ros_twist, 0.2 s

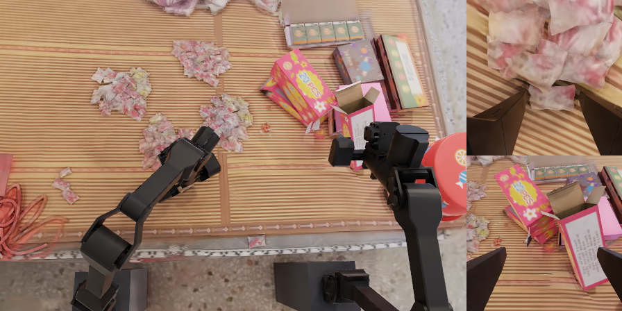R 350 -307 254, 73 1 -69, 1 -100 -1, 86. L 296 99 14, -3 2 -100, 47 -88 -3, 51. Camera 83 90 1012, 28 -12 -95, -3 -99 12

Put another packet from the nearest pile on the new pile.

right_twist: {linear: {x: 0.000, y: 0.000, z: 0.000}, angular: {x: 0.00, y: 0.00, z: 0.00}}
right_gripper: {position: 0.086}
left_twist: {linear: {x: 0.000, y: 0.001, z: -0.004}, angular: {x: 0.01, y: -0.06, z: -0.01}}
left_gripper: {position: 0.045}
